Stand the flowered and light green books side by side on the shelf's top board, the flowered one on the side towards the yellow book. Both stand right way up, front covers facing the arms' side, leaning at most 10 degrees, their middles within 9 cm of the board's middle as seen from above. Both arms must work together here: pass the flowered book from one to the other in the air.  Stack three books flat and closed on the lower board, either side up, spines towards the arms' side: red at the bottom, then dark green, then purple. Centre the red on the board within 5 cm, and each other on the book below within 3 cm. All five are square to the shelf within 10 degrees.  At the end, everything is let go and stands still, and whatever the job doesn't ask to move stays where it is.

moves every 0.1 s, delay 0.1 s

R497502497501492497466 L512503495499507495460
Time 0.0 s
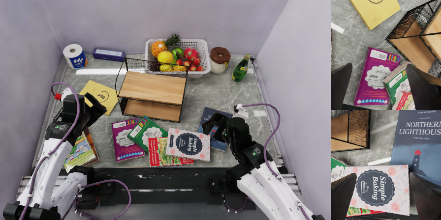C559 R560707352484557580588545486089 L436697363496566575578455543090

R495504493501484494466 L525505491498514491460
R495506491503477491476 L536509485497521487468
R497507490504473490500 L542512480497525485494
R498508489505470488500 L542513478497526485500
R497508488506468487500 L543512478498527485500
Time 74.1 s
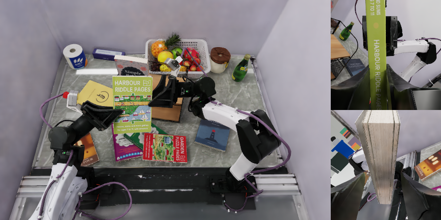C559 R493659356404480483473565571061 L469659346577467555526438426023

R491501498
R490501497
R488500496
R487501495
R490502496
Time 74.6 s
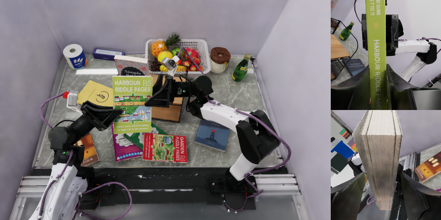C559 R490658356404480483474565572061 L469659346577467555526438426022

R493504498
R495505499
R496505498
R496505498
R496505498
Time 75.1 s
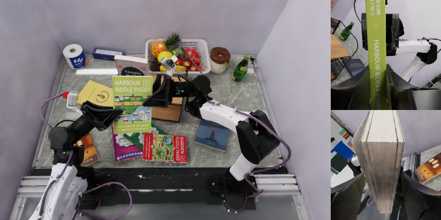C559 R489658356403480484474565572061 L469659346577467555526438426022

R496504498
R498502498
R500500498
R501499498
R501499498
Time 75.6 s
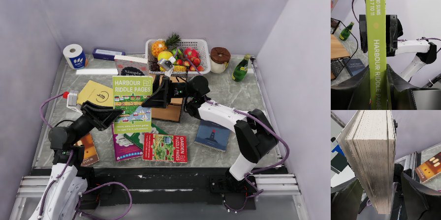C559 R488659355403480483474566571061 L469659346577467555526438426022

R501499499
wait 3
R501499498
hold
hold
R501499499501500500460
R501499499501500500460
R501499499501500500460
R500500499500500500476
R500500499500500500478
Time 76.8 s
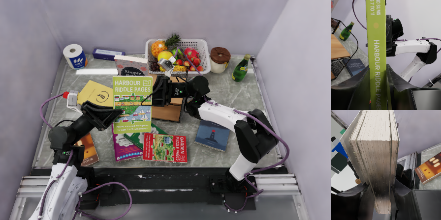C559 R488659355404480483474565571022 L469659346577467555526438426022

R500500499500500500478
R500500499500500500479
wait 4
L499500499501500500534
L498501498500500500534
R500502500501500499490 L491504493500500500532
R500501501 L485512491
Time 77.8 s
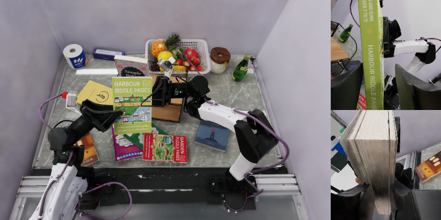C559 R488660355404481482474565571022 L468657345577465554526440424054

R507505508507504499490 L480520488495501501500
R513507515513507498490 L481528484492504502500
R523510524519511496490 L486528484491507502500
R531509529523513496490 L491524483491508502500
R536506532525515497490 L496520485492509502500
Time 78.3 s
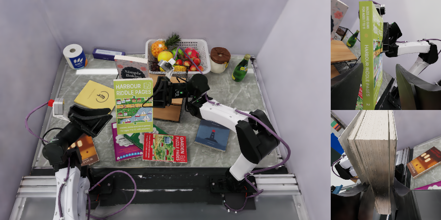C559 R490664358402487483479559578022 L459658342573462557531444423055

R536506532526514497490 L497520490491507501500
R535508531525514496490 L493526504490502504500
R535509531525513495490 L490532517489496508500
R535508531524514495490 L488532522489494509500
R534505528523513495490 L488531524488493508500
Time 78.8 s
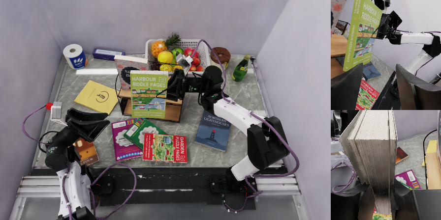C559 R503666370400495498497534594022 L457662340576467556534447422055

R526502520518509496490 L489526521489494505500
R522501517516508497490 L491520516490496503500
R519499514514507497490 L493517512490498501500
R519498514513507498490 L495515509490499499500
R519495513512507499490 L496513508491500499500
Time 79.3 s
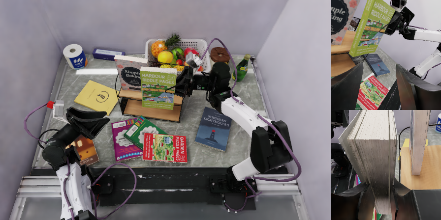C559 R511669377400501509509517598022 L455666344575473561541447426055

R515493510510505500490 L496513507491500499500
R513494508508505500490 L496512507492500499500
R512495508507504500490 L496511506492500498500
R512495508507505499490 L497509506493500498500
R513495509507505499490 L498508504494500498500
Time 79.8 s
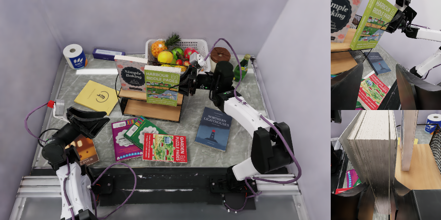C559 R514670380401502513513509599022 L454667345575476562542445428055

R513495509508505499490 L499505503496500498500
R512493507507504500490 L499503501
R510491506506504501490
R508490503505503501490
R506490502505502501490
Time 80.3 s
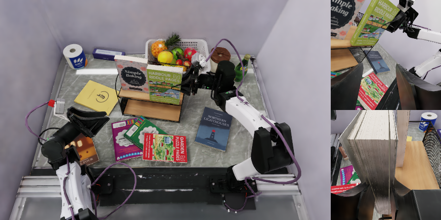C559 R516671382401504516516505599022 L454669346574477563541441430055

R506490501504502501490
R506490502504502502490
R506491502503502502490
R504493501503501501490
R501497501
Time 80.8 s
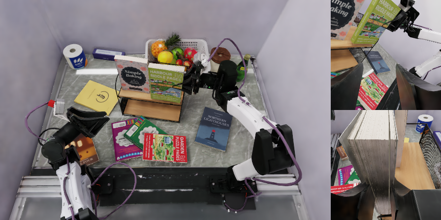C559 R518669383402503518518502598022 L454669346574477563541442430055

hold
hold
hold
hold
hold
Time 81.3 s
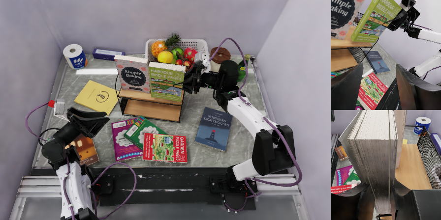C559 R518668383402502518518501598022 L454669346574477563541442430055

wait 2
R501502508499499501490
R502503516500499502490
R503505522
R504507525
R503502523500501501490
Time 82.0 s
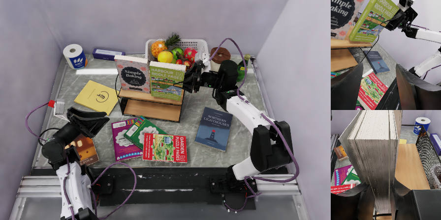C559 R519671386402501518518502598022 L454669346574477563541442430055

R502493516
R501492512
R501495510
R501500511
R501501511500500500490
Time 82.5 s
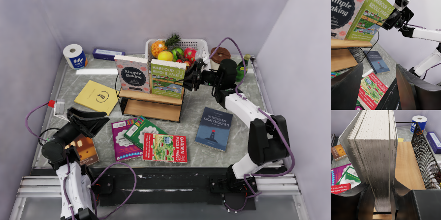C559 R520673390402501519519502598022 L454669346574477563541442430055

R501503509
R501503508
R501503507
R501503507
R501503506
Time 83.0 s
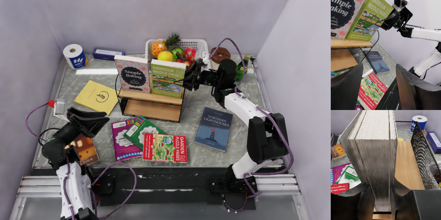C559 R519674391402500519519501598022 L454669346574477563541442430055

R501503506
R501503506
R501503506
R501503506
R501503505
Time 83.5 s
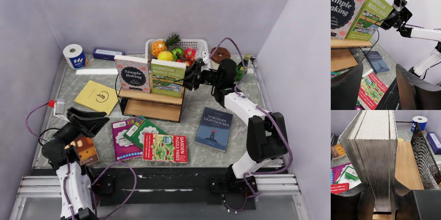C559 R520674391402500518518501598022 L454669346574477563541441430055

R501503503
R500503501
R500503501
R500503501
R500503501
R500503501
R500503501
R500503501
R500503501
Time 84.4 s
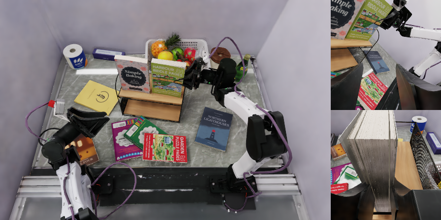C559 R520674392402500518518501598022 L454669346574477563541441430055

R500503501
R500503501
R500502500498500500535 L506496494506502503506
R500501500498500500535 L512493487513504506506
R504500499498500500532 L519491479519507508505
R508497496 L524489473524509510500
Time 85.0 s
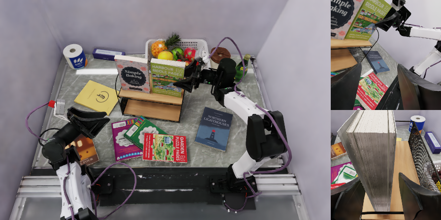C559 R520674393402500520520501598054 L455669345576476561540443428061

R517495493 L524488470526509510500
R525493489 L522488471526509510500
R529492483498497500500 L517490475523507508500
R529491476499496500500 L514491478520507507500
R523495464500503498500 L509493485515504505500
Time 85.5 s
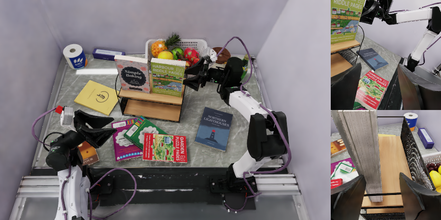C559 R529674396403501525525501597056 L462667336585472545534464413061

R517499456502510495500 L506494489511502503500
R510510451503515491500 L504496494508501502500
R508516456505519488500 L503497495506500502500
R504529460504519485500 L502497496505500501500
R500540462503518483500 L502497497505500501500
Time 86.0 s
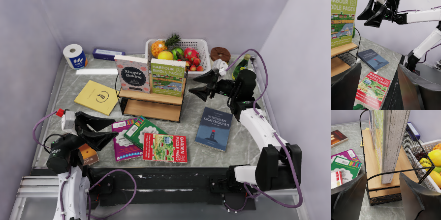C559 R536673382409506542541490591056 L464666333587471540533473409061

R499536472500513486500 L501498498503500500500
R498536472502512485500
R497536472504512485500
R495535471503509486500
R493532469505509486500
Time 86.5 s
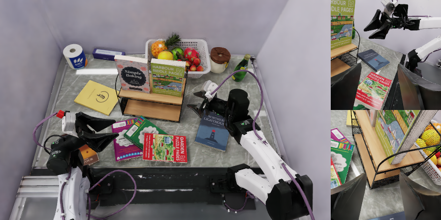C559 R534685370420520556551475582056 L464666333587471539533476409061

R493529472507510485500
R493530475506509486500
R491530472506508485500
R493528476507510485500
R494525479506510487500
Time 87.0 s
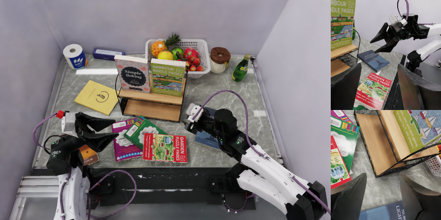C559 R529694359428531563548456576056 L464666333587470539533476409061

R491525475506509487500
R493523477507511488500
R497518485505510492500
R496520480505509492500
R498521480505510493500
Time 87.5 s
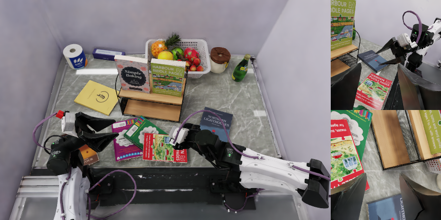C559 R523703348438539568539440570056 L464666333587470539533476409061

R495517478505508495500
R494520472505507496500
R498521473506510497500
R498521472506510499500
R497523467507507499500
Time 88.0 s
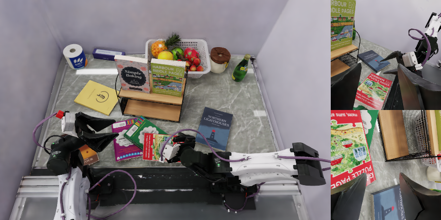C559 R519710338447542574528427562056 L464666333587470539533476409061

R501523469508507501500
R502523467509505502500
R502517477506505505500
R504517482505504506500
R505515485504503506500
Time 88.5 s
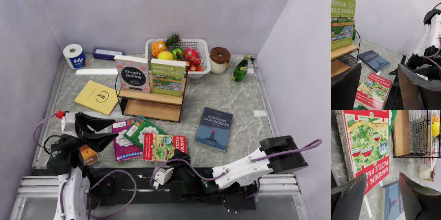C559 R517719325451539578517416552056 L464666333587470539533476409061

R504518482504501505500
R504518481503499504500
R504515486502500505500
R504510491501501507500
R503510496500501507500
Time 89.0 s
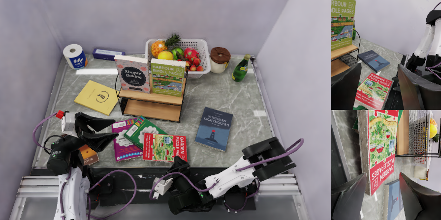C559 R517725319451535580511412545056 L464666333587470539533476409061

R503510499499502507500
R502510501498501507500
R501510501498501506500
R501510502498501505500
R501509501497501505500
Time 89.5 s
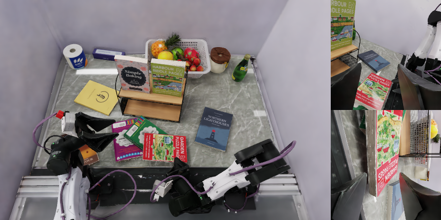C559 R517728319450534580512411544056 L464666333587470539533476409061

R502507502497501505500
R503505501497501505500
R503504500497501504500
R503504500497501504500
R504504500497501504500
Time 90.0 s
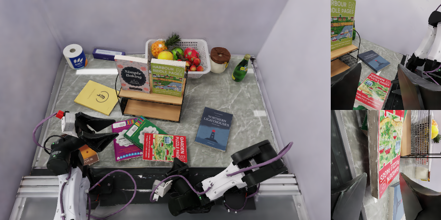C559 R517729319450533580512411544056 L464666333587470539533476409061

R503504500497500504500
R502503500498500503500
R499501499498500503500
R498499498498500503500
R498499498
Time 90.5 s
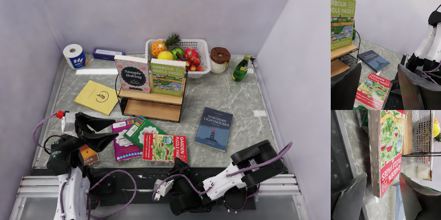C559 R518731320450533580514412545056 L464666333587470539533476409061

hold
R499499499
hold
hold
hold
hold
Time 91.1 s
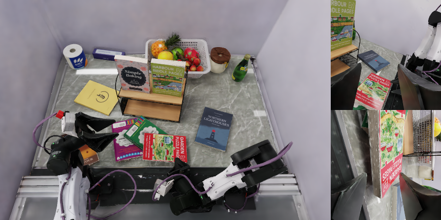C559 R518731320450533580515412546056 L464666333587470539533476409061

hold
hold
hold
R499500500500503498493
R497501500500507497493
R495501500500510496495
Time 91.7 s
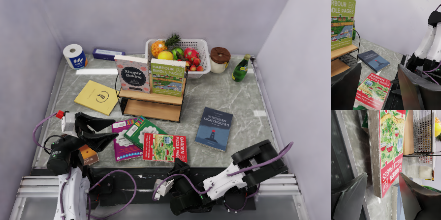C559 R518730319450534580516413546052 L464666333587470539533476409061

R495503501501513494500
R501511507502511494500
R505517511503508495500
R507520514503505496500
R503520513503503498500
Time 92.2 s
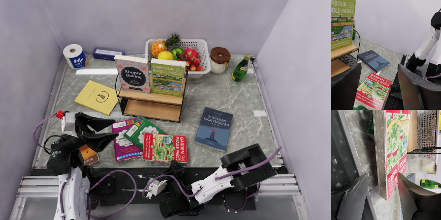C559 R514733319459537583517413547049 L464666333587470539533476409061

R501514515503502498500
R499509517503501498500
R498503518
R497503518
R497503516
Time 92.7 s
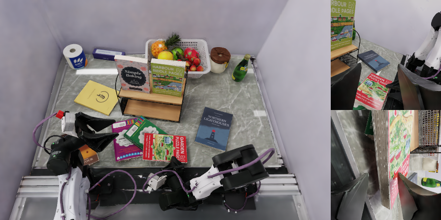C559 R514736324461536585519413545049 L464666333587470539533476409061

R497503514
R497503512501499498500
R498504512501499497500
R499504511501499497500
R500505511501499496500
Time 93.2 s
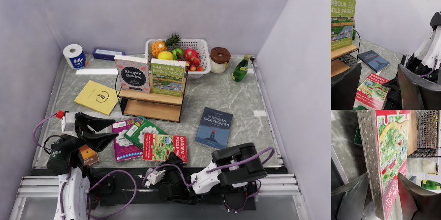C559 R513736329461535585520413545049 L464666333587470539533476409061

R501506509501499496500
R501506507501499496500
R502507504501499496500
R503506503501500496500
R504507503501500496500
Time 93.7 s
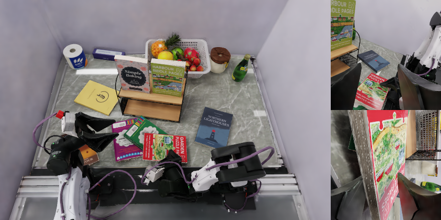C559 R512735331460535585520413545049 L464666333587470539533476409061

R505507503501500496500
R504506502501500497500
R503503501
hold
hold
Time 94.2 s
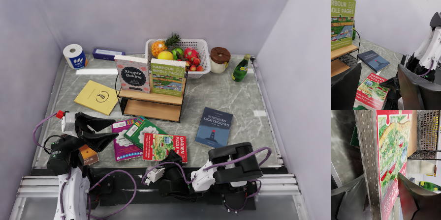C559 R513737332461535585517412544049 L464666333587470539533476409061

hold
R501497501500500500460
R501493501501500500460
R502488502501500500462
R501488501498499501473
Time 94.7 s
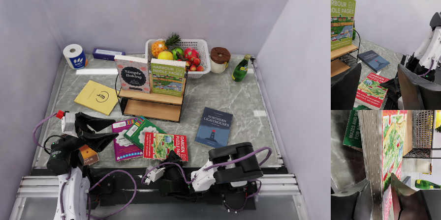C559 R514735333463532587517410540026 L464666333587470539533476409061

R501485500497499501476
R501485500497498500479
R501487498497497499482
R500488497497496498485
R499480497497497499485
